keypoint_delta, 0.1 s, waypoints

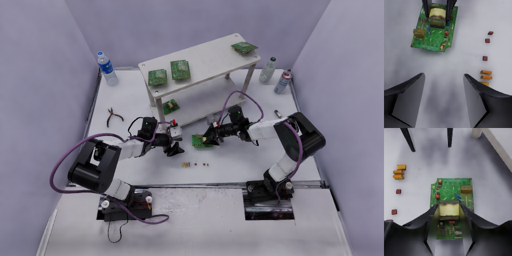R 73 879 456, -92 39 -4, -4 1 100, 28. L -36 873 423, 89 42 18, 20 -1 -98, 53. Camera 941, 1 86 51, 100 -1 0

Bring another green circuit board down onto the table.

R470508498504493485496492454 L499501501502500493502499502
